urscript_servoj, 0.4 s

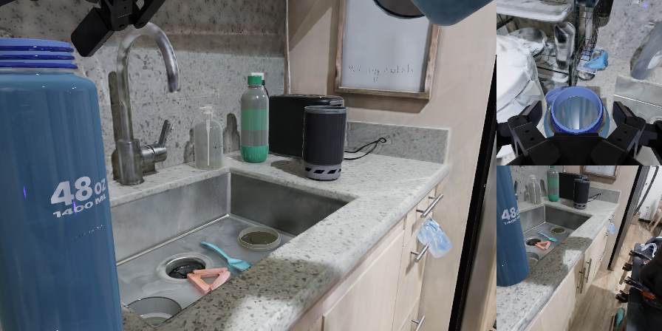R joints -162 -109 130 -166 -93 2, 427 270 436, 79 22 -57, 26 -96 0, 85. Camera 142 382 410, 59 -77 -26, -79 -61 0
servoj([-2.8227, -1.8948, 2.2624, -2.8981, -1.6147, 0.0298])
rq_move(1)

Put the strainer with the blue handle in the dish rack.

servoj([-3.0605, -2.1493, 2.3490, -2.5978, -1.4136, -0.1487])
rq_move(121)
